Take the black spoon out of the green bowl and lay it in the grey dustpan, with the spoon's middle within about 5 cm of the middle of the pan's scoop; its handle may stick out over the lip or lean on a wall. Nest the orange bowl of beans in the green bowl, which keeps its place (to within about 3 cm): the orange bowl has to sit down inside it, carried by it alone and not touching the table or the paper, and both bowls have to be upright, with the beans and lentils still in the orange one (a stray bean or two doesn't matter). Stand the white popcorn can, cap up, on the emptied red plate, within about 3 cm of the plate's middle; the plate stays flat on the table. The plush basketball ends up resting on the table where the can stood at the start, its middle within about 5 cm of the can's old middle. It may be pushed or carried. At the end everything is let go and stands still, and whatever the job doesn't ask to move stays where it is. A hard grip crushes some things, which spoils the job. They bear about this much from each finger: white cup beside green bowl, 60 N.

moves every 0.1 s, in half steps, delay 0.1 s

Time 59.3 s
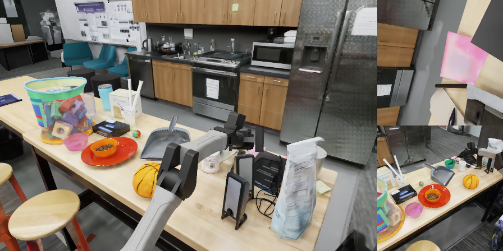C525 R551633485550550571493584446001

R503416492512500492499
R503418492512500492499
R503416494512500492499
R505418495512500492499
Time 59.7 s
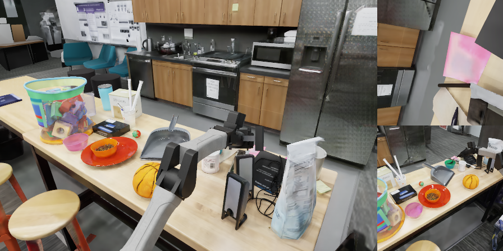C525 R551631485550549571493584446001

R505430495512500492499
R503458496507500495499
R500494500
R502522502
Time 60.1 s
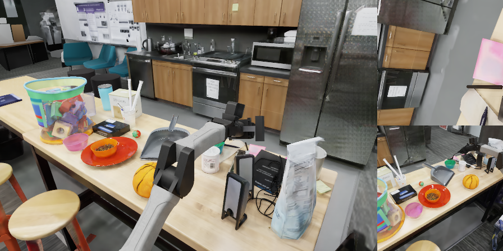C525 R550619484552542574497588452001

R502532502
R502530502
R502530502
R502530502
R502530502
R500528502
R500528502
R500528502
R500528502
R500526502
R500520502
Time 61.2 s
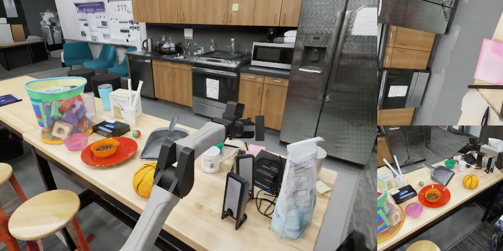C525 R550619484552542574497588452001

R500512500
R500504500
hold
hold
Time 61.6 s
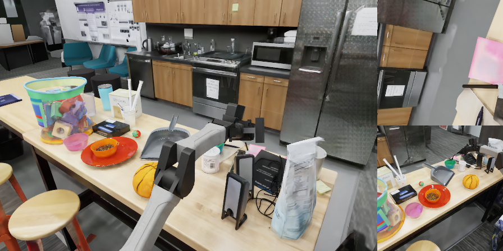C525 R551621485552543574496587451001

hold
R483486515507490495499
R466476531512480488499
R430464553519464483499
R395454569520452479499
R352460580515444484499
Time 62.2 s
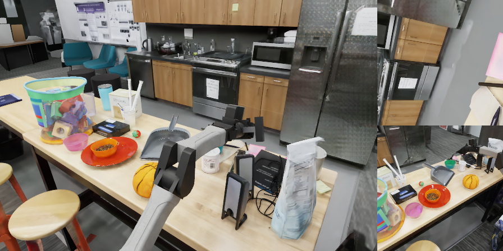C525 R548619489547534581506591459001

R325474583508442489499
R319494574501448496499
R324500565498454500499
R333504552499456496499
